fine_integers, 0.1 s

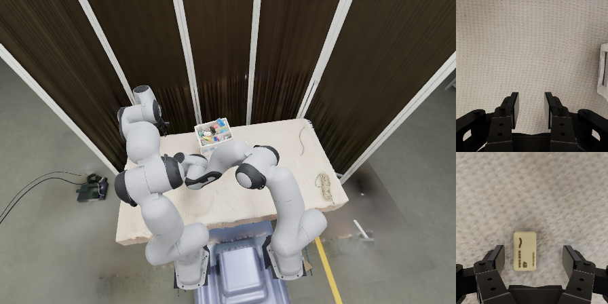R 448 228 30, 15 -11 -98, -48 -87 2, 59. L 608 384 299, 0 0 -100, 23 -97 -1, 27. Camera -195 40 1248, 56 -3 -83, -8 -100 -2
44753,22815,3005,29639,-7626,2636,5871,60753,38356,29874,-31163,-3582,57,2722

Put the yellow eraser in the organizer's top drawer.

45435,23386,2483,29783,-7543,3089,1879,60754,38356,29896,-31160,-3581,39,2687
